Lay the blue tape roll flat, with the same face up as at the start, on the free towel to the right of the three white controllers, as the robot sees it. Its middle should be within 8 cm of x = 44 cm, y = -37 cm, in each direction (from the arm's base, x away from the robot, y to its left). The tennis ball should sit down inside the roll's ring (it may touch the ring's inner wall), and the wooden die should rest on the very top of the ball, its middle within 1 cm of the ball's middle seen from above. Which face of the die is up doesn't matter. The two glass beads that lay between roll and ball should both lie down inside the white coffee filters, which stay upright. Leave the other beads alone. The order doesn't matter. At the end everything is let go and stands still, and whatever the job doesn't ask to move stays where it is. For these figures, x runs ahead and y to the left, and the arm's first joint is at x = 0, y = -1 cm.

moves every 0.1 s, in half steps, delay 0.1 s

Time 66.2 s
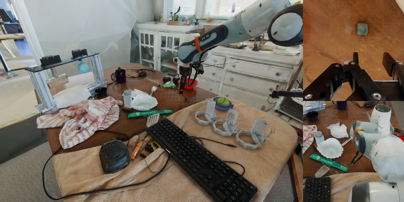C531 R551615475493600501477500403041e614510377

R545504495498498487500
R545504495498498487500
R545506497498498487500
R545508497498498487500
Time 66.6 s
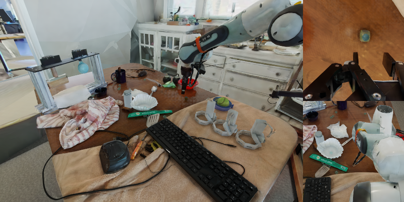C531 R554616475495600500478499403041e615511377

R542506498500498487500
R537504496500498487500
R531500495499498489500
R527498493499498489500
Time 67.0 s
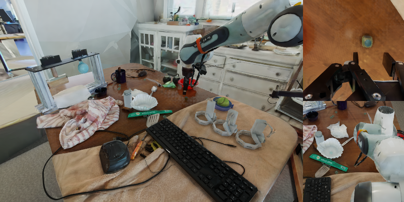C531 R556617476496600500478499402041e615511378

R527498493499498489500
R527496493499500489500
R523496494500500492500
R516494494
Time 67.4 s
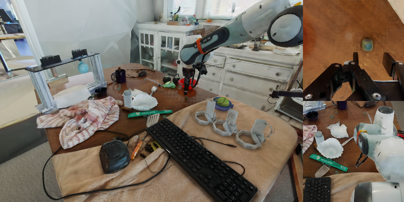C531 R558618476499600500479500402041e615511378

R508494494
R504494493
R502492492
R500494494
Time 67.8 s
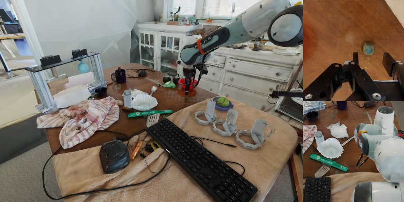C531 R559617475500600500479500402041e615510377

R499496496
hold
hold
hold
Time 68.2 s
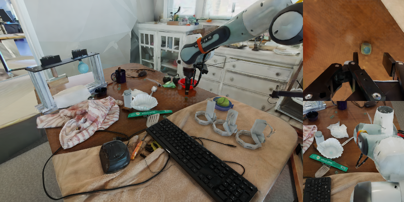C531 R559617475500600500479500402041e615509377

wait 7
R498510501500504500500
R498520501500508500500
R498530501500512500500
R498540501500512500500
